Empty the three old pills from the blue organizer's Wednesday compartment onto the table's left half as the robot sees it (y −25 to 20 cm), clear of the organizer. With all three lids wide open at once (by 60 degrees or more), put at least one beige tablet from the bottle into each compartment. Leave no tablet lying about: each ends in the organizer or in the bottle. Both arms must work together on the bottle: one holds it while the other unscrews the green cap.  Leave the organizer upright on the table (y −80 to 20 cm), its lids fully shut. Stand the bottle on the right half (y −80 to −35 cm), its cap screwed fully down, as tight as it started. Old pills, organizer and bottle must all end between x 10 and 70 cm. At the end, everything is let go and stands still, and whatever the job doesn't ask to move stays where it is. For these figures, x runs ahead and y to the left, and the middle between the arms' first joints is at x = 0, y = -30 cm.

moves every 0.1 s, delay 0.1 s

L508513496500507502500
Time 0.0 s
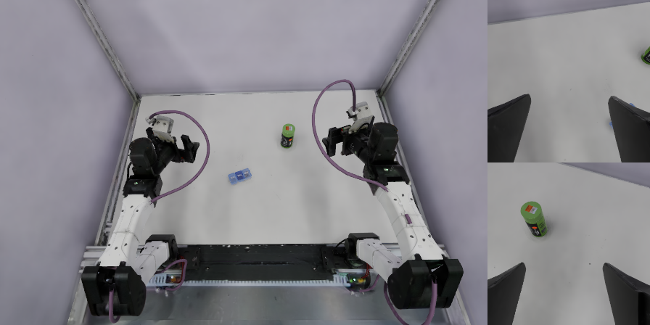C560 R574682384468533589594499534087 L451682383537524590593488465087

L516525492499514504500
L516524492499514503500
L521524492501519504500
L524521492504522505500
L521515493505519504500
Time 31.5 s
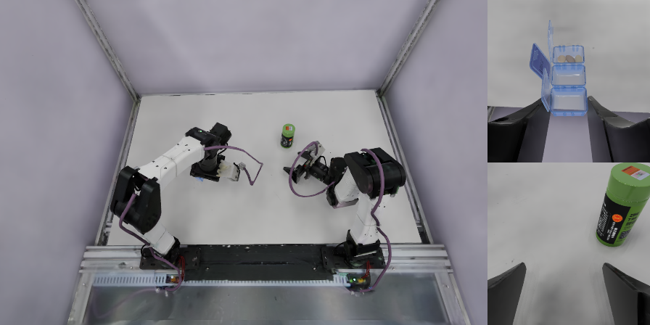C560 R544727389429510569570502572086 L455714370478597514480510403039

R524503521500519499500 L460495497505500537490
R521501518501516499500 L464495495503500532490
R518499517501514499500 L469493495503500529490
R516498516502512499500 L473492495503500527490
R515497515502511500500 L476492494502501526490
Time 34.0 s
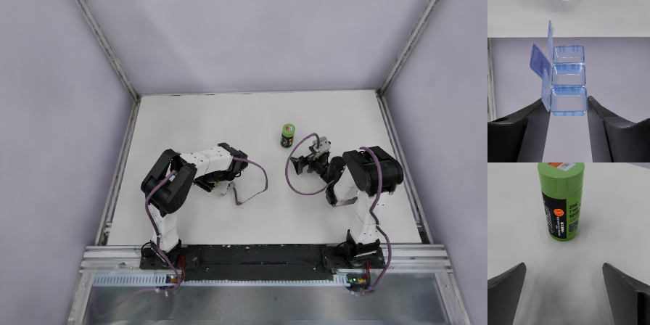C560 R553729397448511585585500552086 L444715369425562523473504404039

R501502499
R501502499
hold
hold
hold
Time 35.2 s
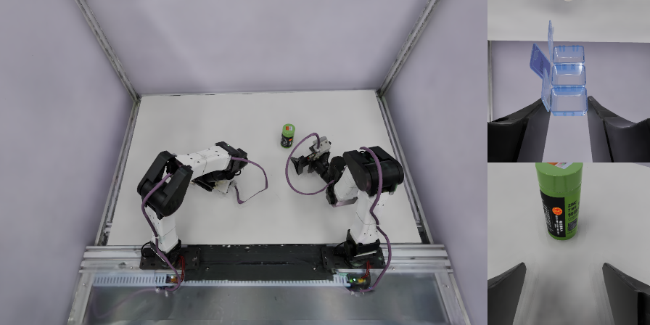C560 R554729397449512585586500552086 L446712368435572524476509404039

L523501501498497472490
L524507500497497472490
L527507500497497472490
L530504501498497471490
L534501502498497470490
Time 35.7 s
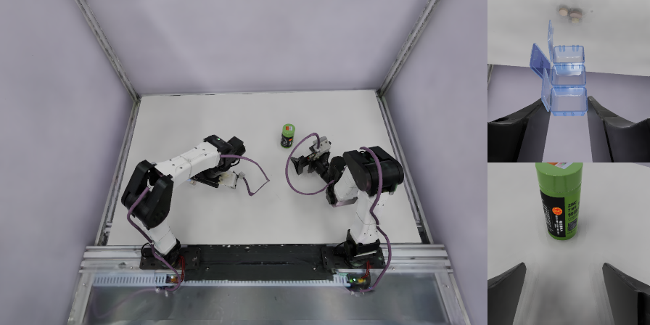C560 R554729397449512585586500552086 L453712367457588520482513403039

L536500502499497469490
L538500503499497469490
L539501503499497468490
L541501504499496468490
L543500504500496467490
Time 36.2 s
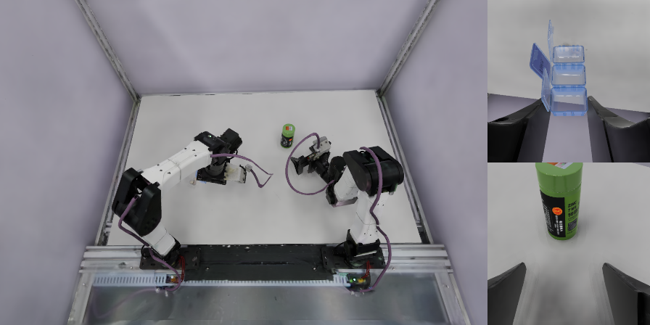C560 R554729397449512585586500552086 L463712365486598517489515402039

L545500504500496467490
L545501503500495467490
L544504502499495467490
L543508500498495467490
L543508501498495467490
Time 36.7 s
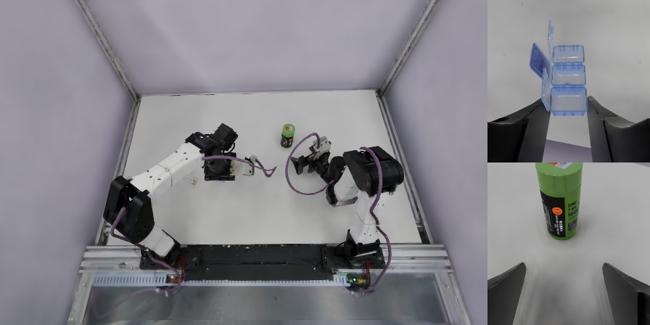C560 R554729397449512585586500552086 L476712364518597517498518402039

L545507503498495466490
L545505504499496465490
L545505505499496465490
L544504506500496464490
L544502508501496464490
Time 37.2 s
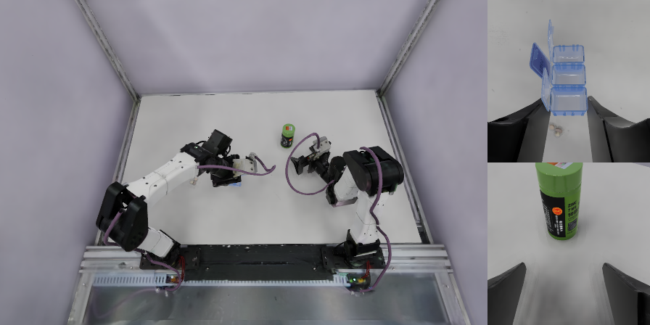C560 R554729397449512585586500552086 L486717362547587516509513401039

L543501509501497463490
L542499510502497463490
R494501508501500501500 L539499511502497462490
R488501516502500502500 L537498511503497462490
R482501524503500502500 L532496512504498461490
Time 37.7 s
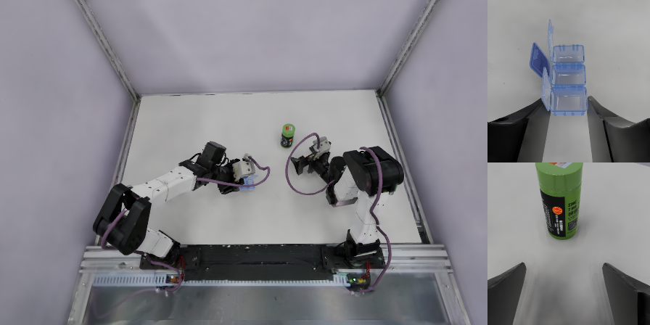C560 R554730397449512585586500552086 L495725360571568518519505402039

R479500531505500503500 L529495512505499461490
R477497531505500503500 L523496512505499462490
R479497529504501503500 L519496511504500463490
R482497526504501503500 L516493511506501470490
R483499524502501503500 L514492510507502478490
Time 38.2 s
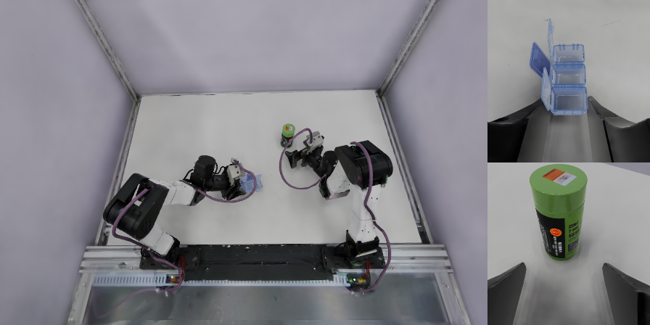C560 R548730407448507585586499552086 L499732362589540523527496404039

R487502517 L511489507507503485490
R488502515 L509491505506503490490
R488503514 L506496503505503492490
R487504515 L504503500503503494490
R488505512 L502504498502503496490
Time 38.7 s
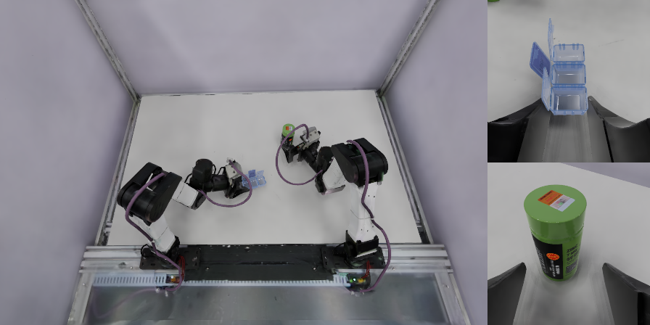C560 R545729412449505586586498551086 L502732364592531525527498404039

R489506510 L502502498502503496490
R489506510 L502500499502503496490
R488506512 L502502499502503496490
R487506512 L501505498501503496490
R488505510 L501503497501503496490
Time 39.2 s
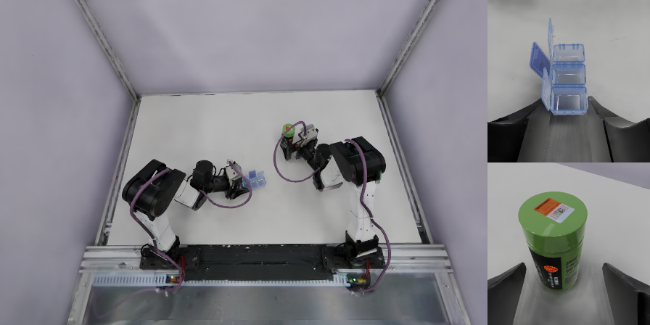C560 R544729415449505586586498551086 L502733364592530525527498404039

R490505507 L501501497501503496490
R492505505 L501499497501503497490
R492504505 L501500498501503497490
R492504505 L501500498500503497490
R492504505 L501500497500503497490
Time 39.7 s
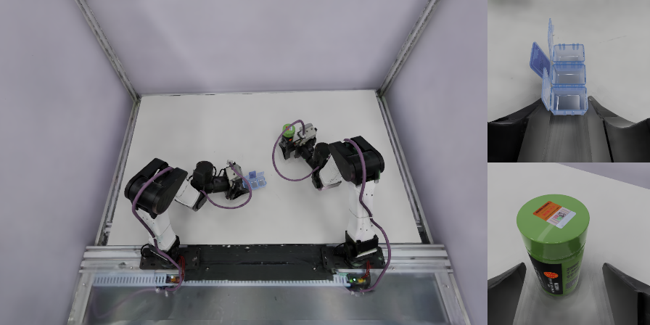C560 R543730416449506586586499551086 L502733364592529524526499403039

R493504504 L500500498500502497490
R496503502
hold
L501498500
hold
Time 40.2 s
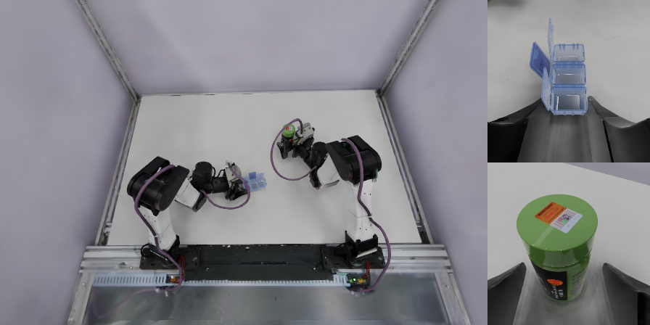C560 R541731417449506586586501551086 L502733363594527522524498403039

hold
hold
hold
R500499500501500500460 L499501500500500501528
R500499500501500500460 L499501500500500501528
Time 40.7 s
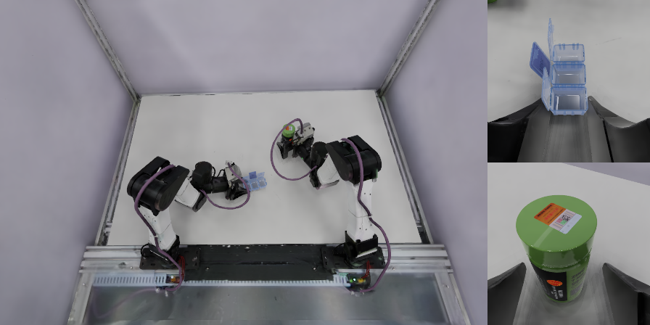C560 R541731417449506586586501551075 L502733364594526523524498403039

R500499500501500500460 L500501500500500501527
R500498500501500500460
R500498500501500500460
R500499500501500500460
hold
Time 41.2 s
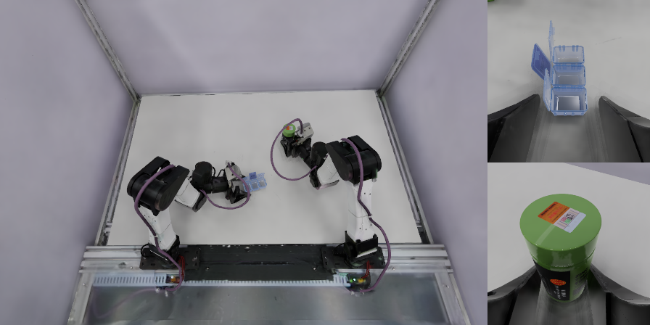C560 R541731417449506586586501551049 L502733363594527522524497403066

L500498501501500500521
L500496501501500500521
L496490501501500500515
L493484500
L486473499
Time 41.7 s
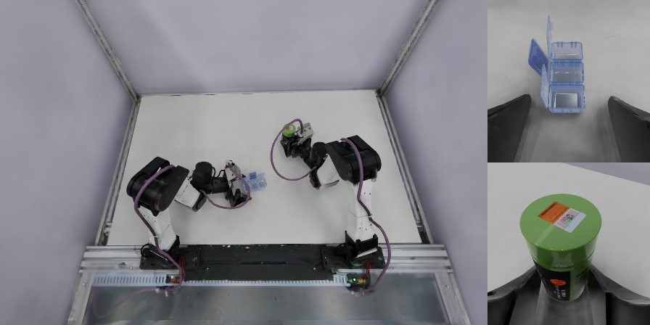C560 R541731417449506586586501551049 L501733363593528522524496403086

L481467496
R500486499501500499490 L483468497493498501500
R499472498 L488472498484495502500
R495465494504501494490 L493477501476493503500
R492458491507502491490 L495475506472490503500
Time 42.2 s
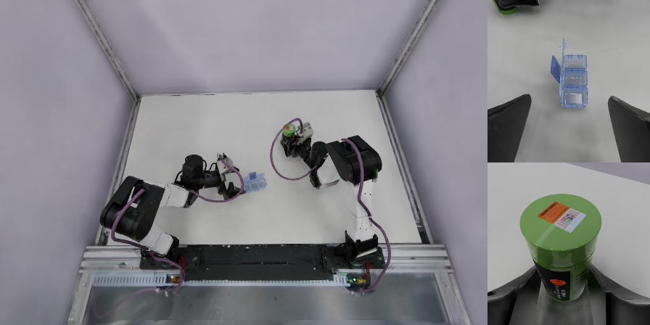C560 R541728417449507586586500551049 L497719364593528525528493404086

R489464485509503485490 L493474509470488503500
R489478480508504481490 L492474509468486504500
R491488478508506477490 L491474509468485504500
R492490477510508475490 L490474508468485505500
R493487478512509474490 L490473507469485505495
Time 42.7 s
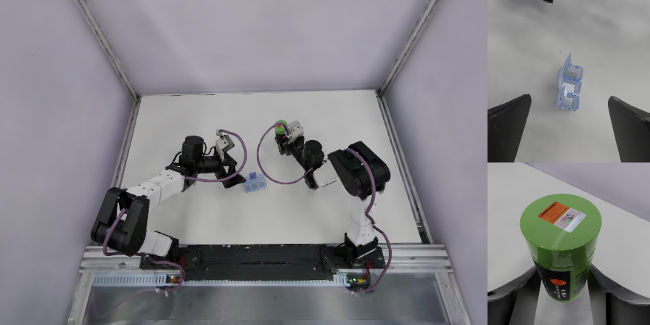C560 R533718411451505587584477549049 L496708369588539526540466415086

R494484479513509474490 L490472507469485504495
R496482481514510474490 L490472507469485504495
R498481481514510474490 L490474506468485504500
R498480481514510474490 L490478506468485505500
R498480481513509475490 L490479505467486505500
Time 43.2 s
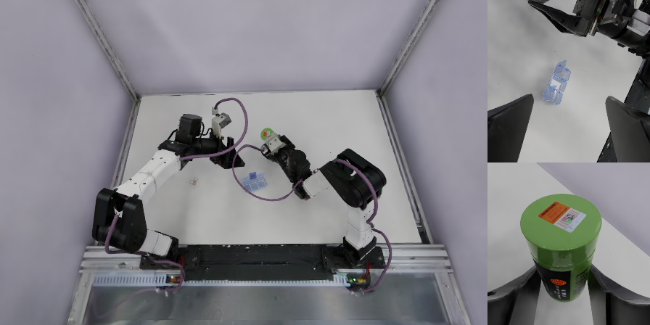C560 R525714403458505590575447538049 L494694373583550525553444436081

R497476482512509479490 L490478505467486505500
R496474484510508482490 L490477506468485505500
R493470486508507487490 L491477505468485505500
R489466489506506491490 L491476503468485505500
R493469496505505496490 L491477503468486505500
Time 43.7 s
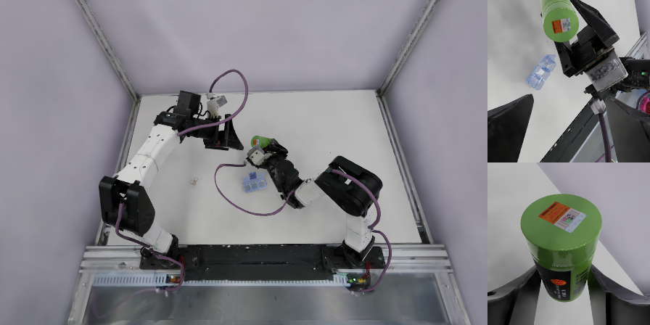C560 R519710396463504593563428529049 L492683378577560519563431465081

R498474500504504499490 L491478503469486505500
R505483502502503499490 L495486503472488505495
R505487502 L499492502475490505495
R504486502 L507504503480493505500
R503484502 L513512505485496505500
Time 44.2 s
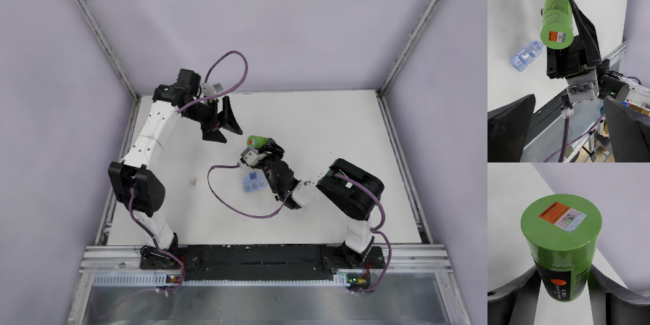C560 R518707395465504593561426527049 L491675382573567511568427492076

R502484501502501502490 L520520506492499505500
R501489502 L523522507497501504500
R501496502 L524520508501502503500
L517514509
R501504500 L514515511
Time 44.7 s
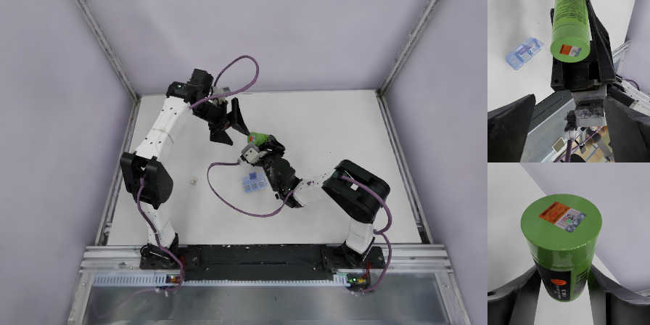C560 R518702395465502594563426525049 L498681383570571507571430495076

R501503501 L512517510501500502500
R501502501 L513519509
R501502501 L513519507500501502500
R500502500 L512518506
L511516506500501502500
